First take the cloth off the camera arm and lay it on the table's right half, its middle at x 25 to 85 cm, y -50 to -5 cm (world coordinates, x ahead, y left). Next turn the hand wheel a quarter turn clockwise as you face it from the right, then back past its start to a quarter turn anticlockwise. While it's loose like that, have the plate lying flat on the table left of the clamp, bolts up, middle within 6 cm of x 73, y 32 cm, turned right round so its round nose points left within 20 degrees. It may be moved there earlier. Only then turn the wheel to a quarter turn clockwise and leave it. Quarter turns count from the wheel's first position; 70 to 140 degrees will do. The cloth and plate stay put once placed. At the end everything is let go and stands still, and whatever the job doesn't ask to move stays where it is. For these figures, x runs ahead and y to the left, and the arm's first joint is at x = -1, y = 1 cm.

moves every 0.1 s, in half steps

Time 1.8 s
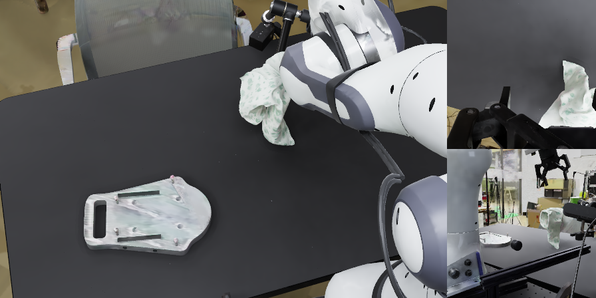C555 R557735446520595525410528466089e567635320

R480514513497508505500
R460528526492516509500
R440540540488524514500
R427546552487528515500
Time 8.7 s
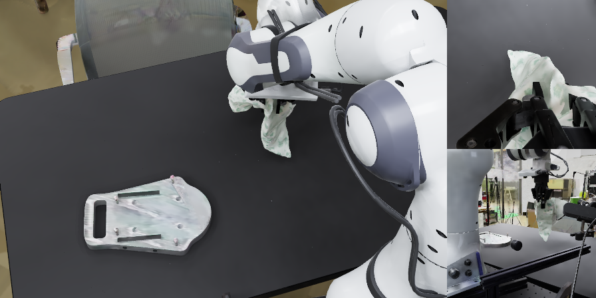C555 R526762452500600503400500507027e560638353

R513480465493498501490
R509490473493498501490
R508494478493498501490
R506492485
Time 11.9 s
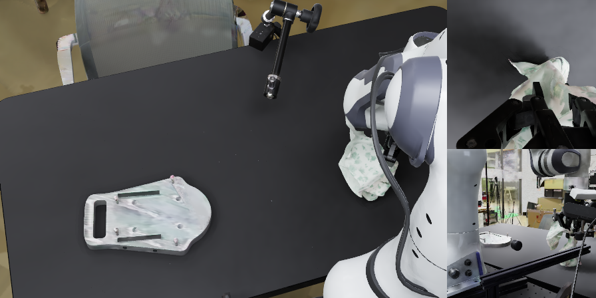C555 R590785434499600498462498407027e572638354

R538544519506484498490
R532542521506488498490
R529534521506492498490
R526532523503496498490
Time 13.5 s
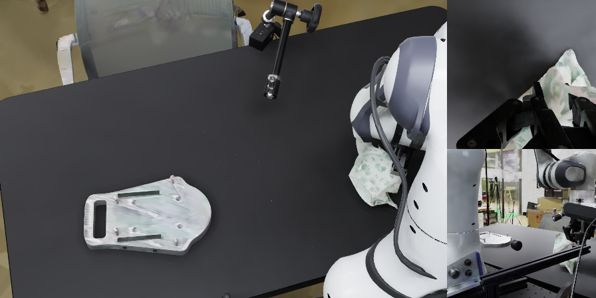C555 R597796435500600499468499405027e574642365

R501502512
R499496506
R500492500
R500492497
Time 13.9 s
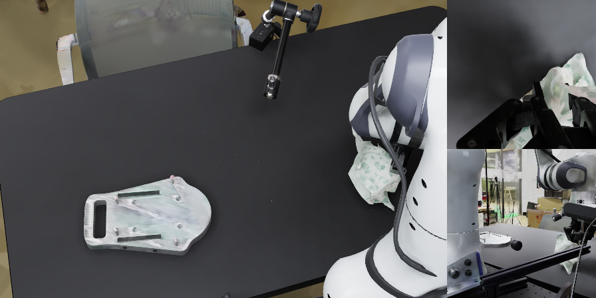C555 R597796437500600500468500405027e574643367

R502494496
R499494496
R499494496
R498494497
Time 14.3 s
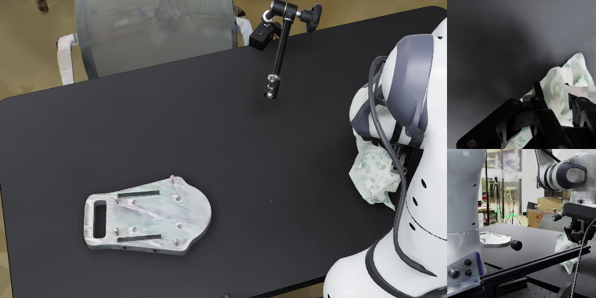C555 R597796437500600500468500405027e574643367

R498494497
R498496494
R498498494
R498500491
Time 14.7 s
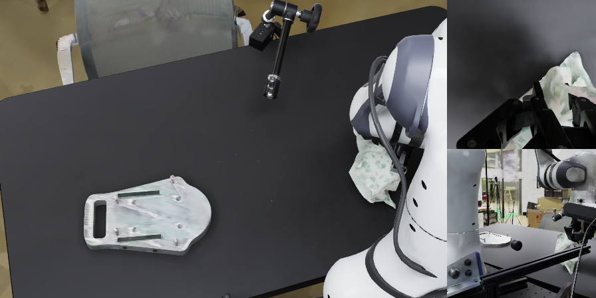C555 R597796437500600500468500405027e574643366

R498500494
R499500496
hold
hold
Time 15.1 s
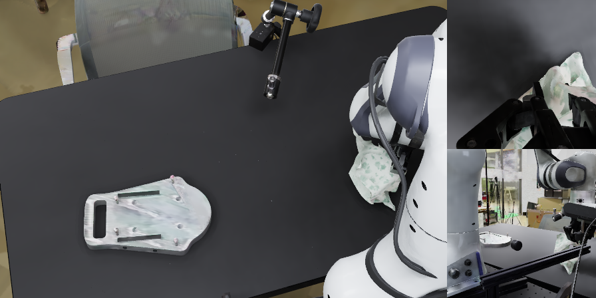C555 R597796436500600500468500405027e574642366

hold
R500500500500500500540
R500500500500500500540
R500500500500500500540
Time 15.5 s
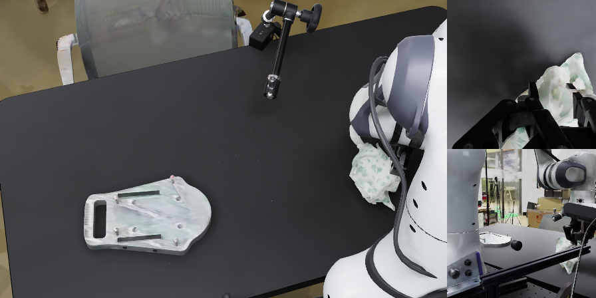C555 R597796436500600500468500405041e574642366

R500500500500500500540
R500500500500500500540
R500500500500500500533
R500500500500500500523
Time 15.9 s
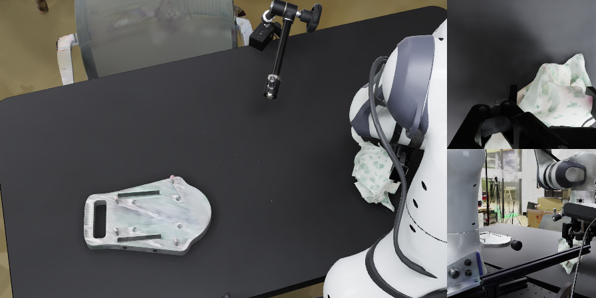C555 R597796436500600500468500405080e574642366

R500500500500500500514
hold
hold
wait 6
R494456499
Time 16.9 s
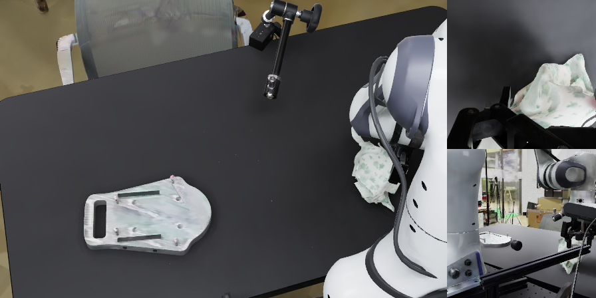C555 R597795437500600500468500405088e574642364

R488414497
R461388492500490500500
R436376486500484500500
R414408481500478500500
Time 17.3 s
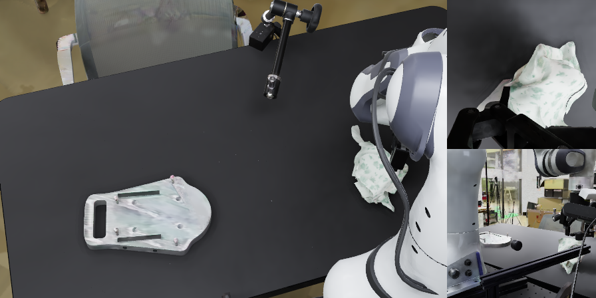C555 R591782437499600501475500403088e572638354

R402446475499474498500
R403478474498472497500
R405496475498470497500
R408502480498470497500
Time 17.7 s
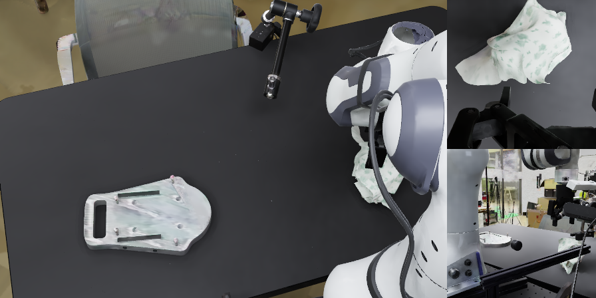C555 R576777434499600500490500401088e569636345

R411500483498468497500
R412500488500466497500
R412498488500466497500
R412498488500466497500
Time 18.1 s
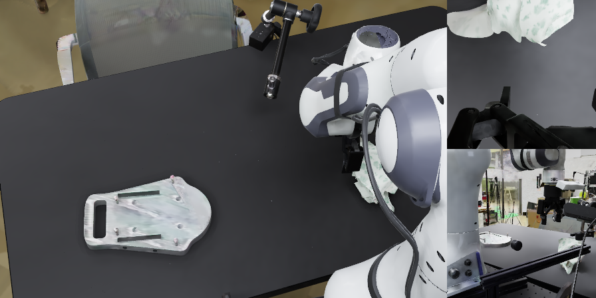C555 R562777432499600500506500400088e567635343

R410500489502466499500
R409500490502464499500
R410502492500466500500
R407504491500466500460
